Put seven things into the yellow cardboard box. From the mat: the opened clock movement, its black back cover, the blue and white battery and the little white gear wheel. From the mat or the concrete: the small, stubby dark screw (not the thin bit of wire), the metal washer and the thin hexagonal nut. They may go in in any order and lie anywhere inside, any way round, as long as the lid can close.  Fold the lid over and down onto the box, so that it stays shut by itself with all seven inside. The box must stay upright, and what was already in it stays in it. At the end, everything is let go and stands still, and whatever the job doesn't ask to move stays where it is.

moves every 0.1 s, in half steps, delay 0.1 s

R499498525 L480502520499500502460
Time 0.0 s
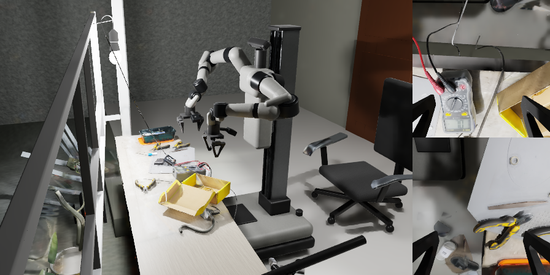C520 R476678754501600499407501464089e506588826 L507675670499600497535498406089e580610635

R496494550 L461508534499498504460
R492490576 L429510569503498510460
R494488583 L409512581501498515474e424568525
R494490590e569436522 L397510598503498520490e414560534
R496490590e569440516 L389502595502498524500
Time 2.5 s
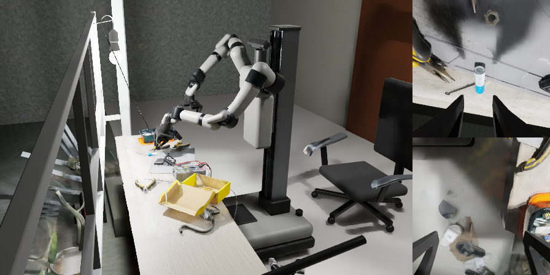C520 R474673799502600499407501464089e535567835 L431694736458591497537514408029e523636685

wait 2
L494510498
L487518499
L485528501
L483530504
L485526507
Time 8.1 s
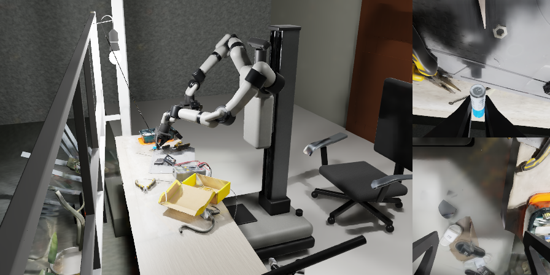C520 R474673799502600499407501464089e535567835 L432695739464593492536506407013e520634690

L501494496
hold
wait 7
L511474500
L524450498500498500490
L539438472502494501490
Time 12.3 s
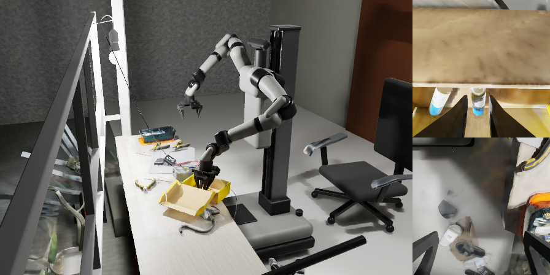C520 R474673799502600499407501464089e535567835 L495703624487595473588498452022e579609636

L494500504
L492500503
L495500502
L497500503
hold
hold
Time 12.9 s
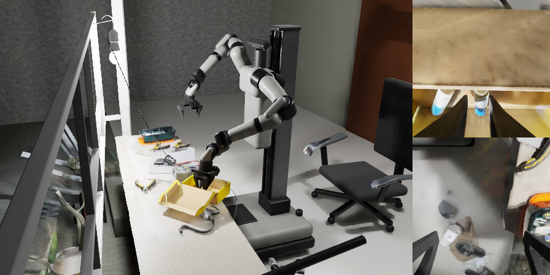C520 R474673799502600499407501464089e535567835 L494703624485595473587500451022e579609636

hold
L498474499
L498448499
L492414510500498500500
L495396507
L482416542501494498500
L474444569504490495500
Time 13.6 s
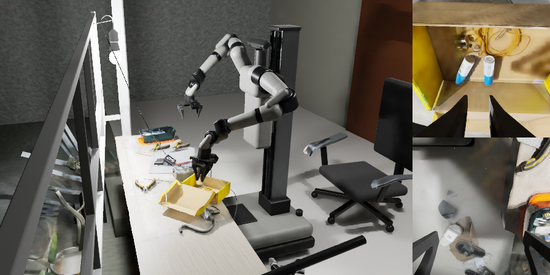C520 R474673799502600499407501464089e535567835 L492687628485595474588501452022e580602636

L462474601511488493500
L453496628515488495500
L444504631515486493500
L435502625515484493500
L421498618515484495500
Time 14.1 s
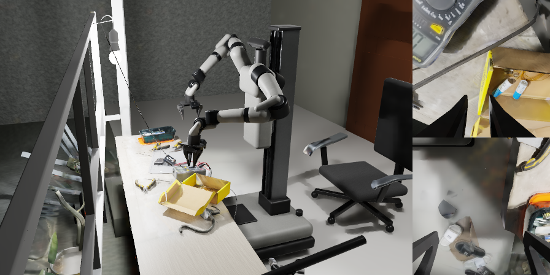C520 R474673799502600499407501464089e535567835 L480682653492598482593501464022e570610638

L416500607515484493500
L411502605514486492500
L405500603513488494500e387516560
L401504586510494497500e390494565
L393498562504496500500
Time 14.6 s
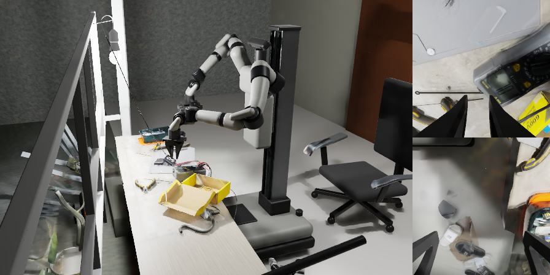C520 R474673799502600499407501464089e535567835 L459684677499600492597499477022e546624649

L414518536
L439542526
L471552515e466494532
L492550503e483490517
L502524501
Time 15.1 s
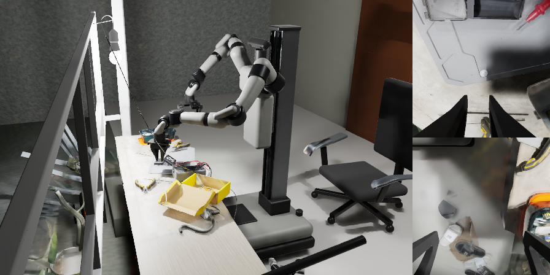C520 R474673799502600499407501464089e535567835 L443692684498600494598500480022e531624662

L499504497
L498494506
L498494506
L499496504
L499496502
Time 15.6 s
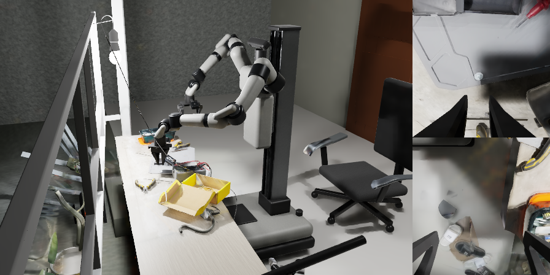C520 R474673799502600499407501464089e535567835 L443695682500600494598499481022e530624662

hold
hold
hold
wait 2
L503512503
L504524506
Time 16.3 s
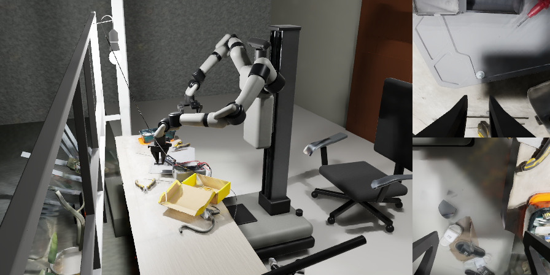C520 R474673799502600499407501464089e535567835 L443694682499600494598500480022e530624662

L503536508
L506544507501502498500
L507544503e494506511
L504538501e494502511
L500528500
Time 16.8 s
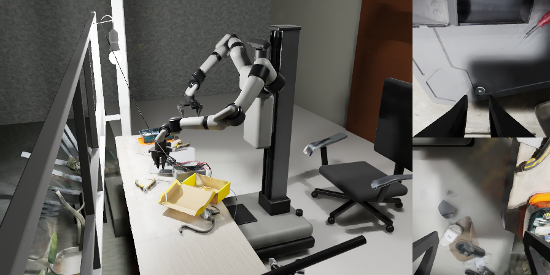C520 R474673799502600499407501464089e535567835 L443702683499600493598500478022e529625664

L496516500
L499510502
L500506500
L503506499500498500485
L503506499500498500485
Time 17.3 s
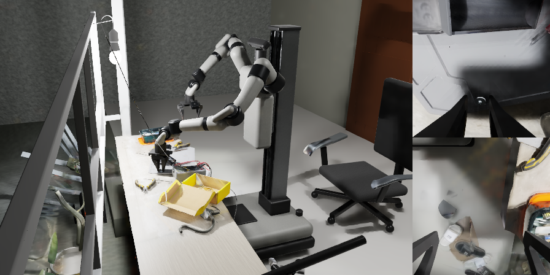C520 R474673799502600499407501464089e535567835 L443704684499600493597500478018e528626666

L501504498502498501494
L501504496
L503506499
L502504501
L501496503
L501488503
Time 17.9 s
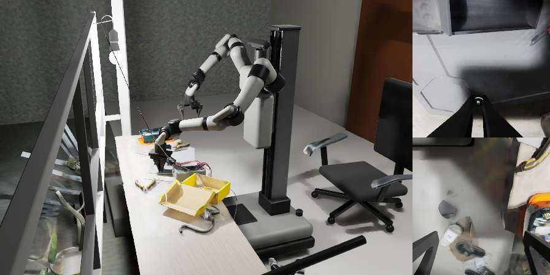C520 R474673799502600499407501464089e535567835 L443705684499600494597500478009e529625665

L501470503
L503458497
L504452491
L503456493
L507476494e497474492
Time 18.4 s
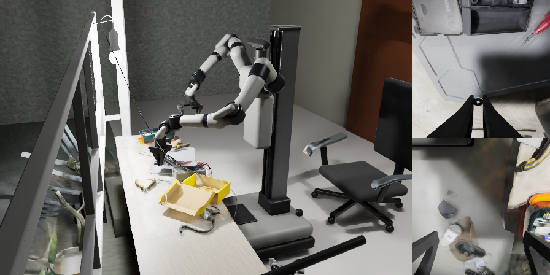C520 R474673799502600499407501464089e535567835 L442695686497600495597502477009e529623663

L507492494e497482497
L502498494
L501500492
L500498494
L500498494
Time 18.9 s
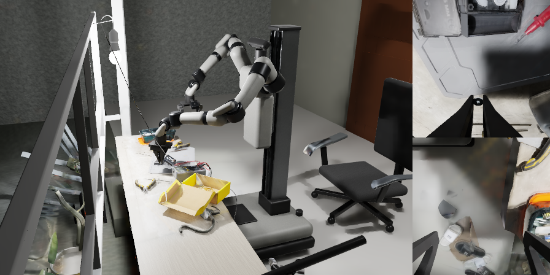C520 R474673799502600499407501464089e535567835 L443694687498600495597501477009e529621663

L500498494
L500498496
hold
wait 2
L502472501
L506446502
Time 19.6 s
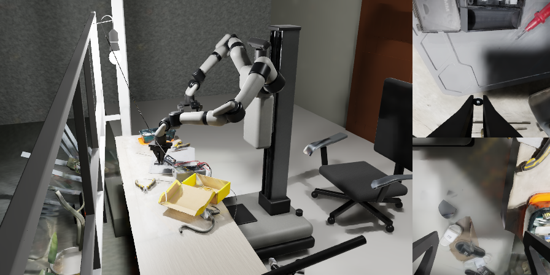C520 R474673799502600499407501464089e535567835 L443693685498600495598501478009e531619660

L530434494499504497500
L552442488499508497500
L586476460500508496500e562450438
L602498440500508496500e579448434
L598506422501508498500
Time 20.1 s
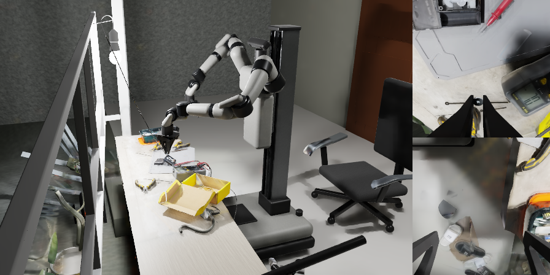C520 R474673799502600499407501464089e535567835 L454682683498600496596501472009e539611652

L588502414501510498500
L588502416501512496500
L588506420503514497500
L589506418503514497500
L589506418503512497500
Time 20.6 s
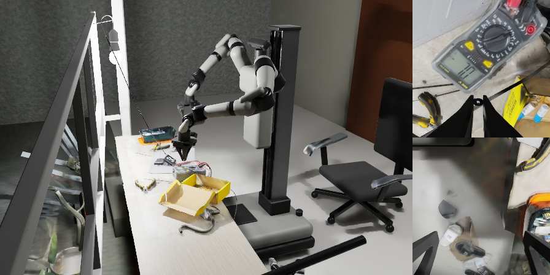C520 R474673799502600499407501464089e535567835 L475681662498600497593501463009e559600640

L588506420503512497500
L589508423503512497500
L591508423503510497500
L592508422501508496500
L588514420501506496500
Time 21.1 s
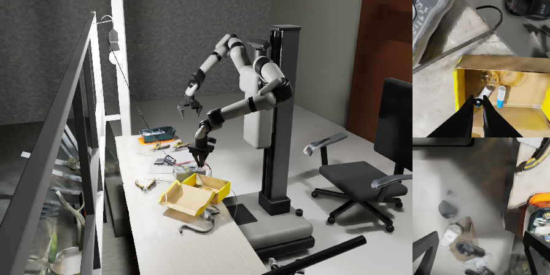C520 R474673799502600499407501464089e535567835 L495681643498600500588502453009e575591638

L584520425
L566542444
L549560461
L531578486
L513584505
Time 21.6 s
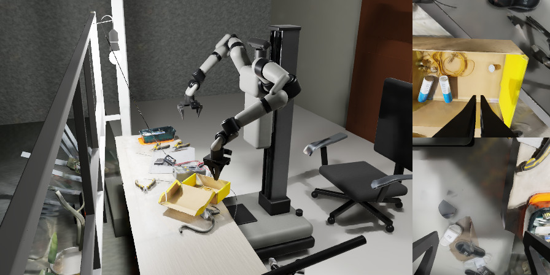C520 R474673799502600499407501464089e535567835 L511689625499600498588500453004e582588638

L501574515
L500500500500500500500
L500500500
L495500496
L504516501
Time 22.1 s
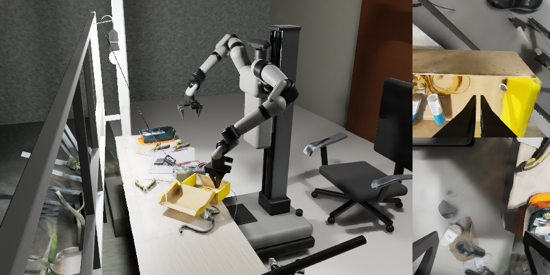C520 R474673799502600499407501464089e535567835 L511697626499600499588500452004e580593637

L505510508
L502506507
L502506507
L502506505
L502504507
L500504504
hold
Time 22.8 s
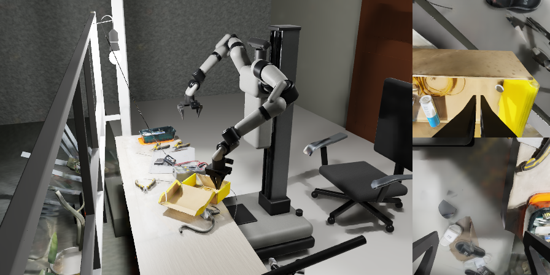C520 R474673799502600499407501464089e535567835 L512698625500600498588500452004e580593637

hold
hold
hold
L500474500
L499446502
L484422520
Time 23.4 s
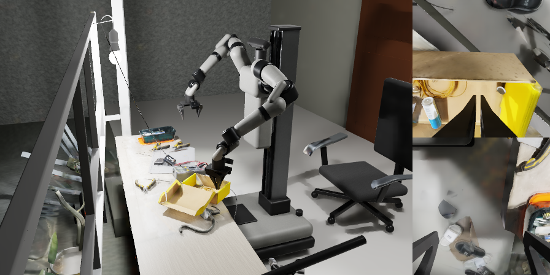C520 R474673799502600499407501464089e535567835 L512697627499600500588500452004e580593637

L477410528
L460440566500492500520
L446470591500486500520
L441490610501482498512
L435496627503484499500
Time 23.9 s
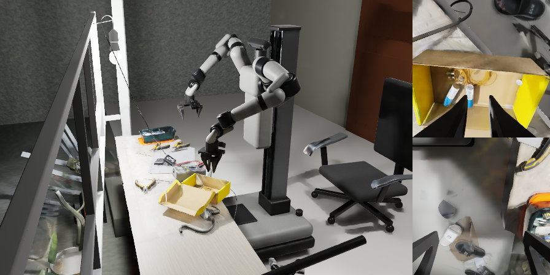C520 R474673799502600499407501464089e535567835 L503683640499600499591500459022e580587638

L431494626501482498500
L430494621501478498500
L433494626503478499500e430566505
L435496627503476499500e420574514
L435500627503476499500
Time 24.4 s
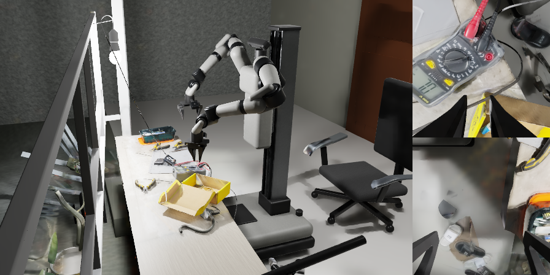C520 R474673799502600499407501464089e535567835 L485683673500600499598500482023e562600641

L434496629503476499500
L436496630503476499500
L436496630503476499500
L432494628503478499500
L431492630503480499500
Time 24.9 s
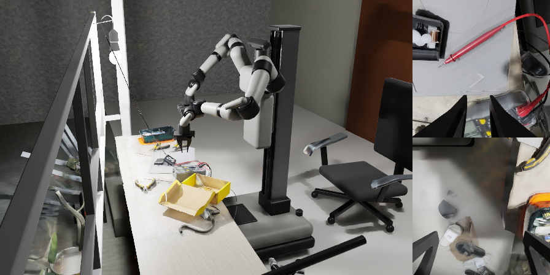C520 R474673799502600499407501464089e535567835 L468684703501600500600499506023e538614655

L435492631503482499500
L437490632502484501500e411498616
L438492630502488501500e423490623
L433492626501490503500
L448514604
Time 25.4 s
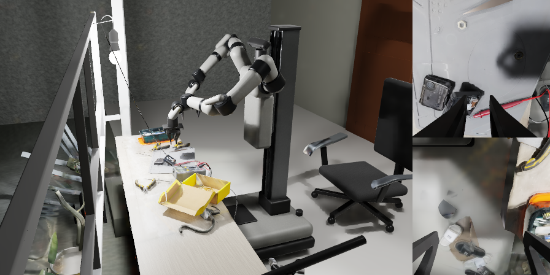C520 R474673799502600499407501464089e535567835 L452685731501600500598499521023e519618680

L462536584
L483546549
L494544517
L498522506
L497506501
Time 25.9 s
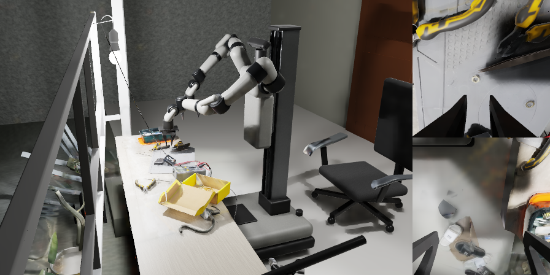C520 R474673799502600499407501464089e535567835 L447694741501600500598499522023e515621696

L496494505
L494494504
L495494502
L495494502
L497496501
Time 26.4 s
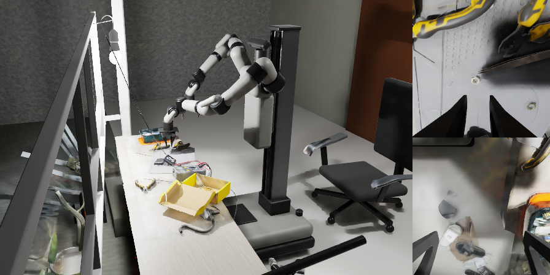C520 R474673799502600499407501464089e535567835 L447695741501600500598499522023e515622696

L497496501
hold
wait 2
L499512497
L498524495
L498538495
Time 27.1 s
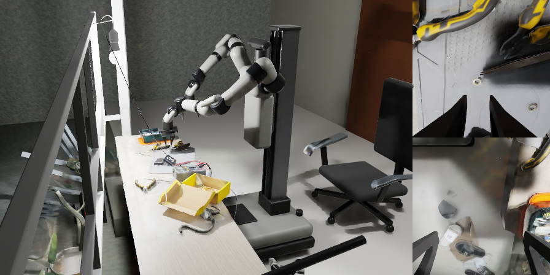C520 R474673799502600499407501464089e535567835 L446695742500600501598500521023e515623697

L502546494
L503540499
L503532503
L500524504
L501520503
